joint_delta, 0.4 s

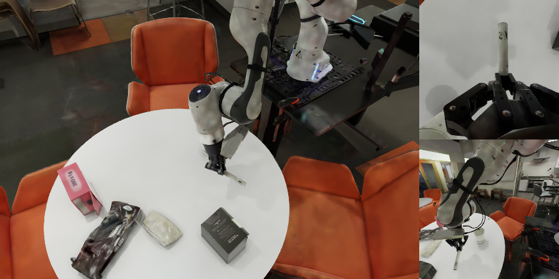R joints 1 50 15 -99 5 144 70, 610 201 95, -11 24 -97, 90 43 0, 17. Camera 1001 671 972, -38 -53 -76, -82 57 1

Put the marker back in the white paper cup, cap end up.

R672300322329343514735483
